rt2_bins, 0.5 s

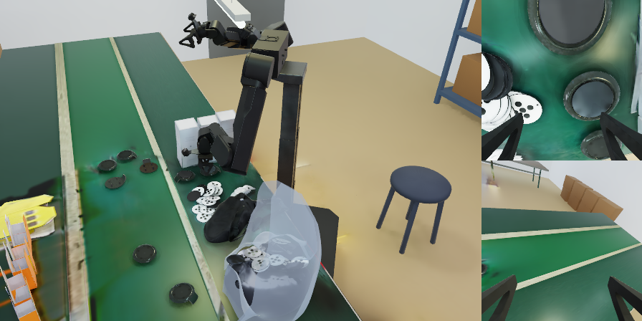R 581 -202 530, 96 0 -29, 9 -95 30, 99. L 348 218 70, 1 -6 -100, 30 -95 5, 84. Base. Camera -201 1735 1205, 20 -80 -56, -97 -25 0

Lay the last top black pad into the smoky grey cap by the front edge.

0 128 128 128 128 128 128 3 138 181 124 125 132 154 38 128 128 128
